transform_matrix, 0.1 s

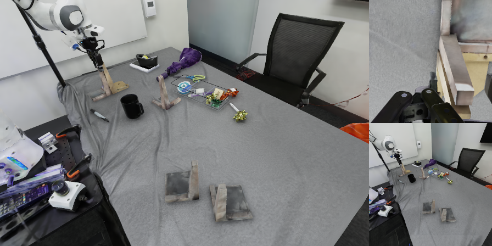R 424 339 174, 0 5 -100, -8 100 5, 56. Camera 263 -713 611, 40 62 -68, 81 -59 -6
matrix: -0.997 -0.082 0.003 0.424 -0.082 0.995 0.052 0.339 -0.007 0.051 -0.999 0.174; gripper: 0.056

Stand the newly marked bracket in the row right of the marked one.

matrix: -0.997 -0.075 -0.006 0.424 -0.076 0.996 0.049 0.339 0.002 0.049 -0.999 0.173
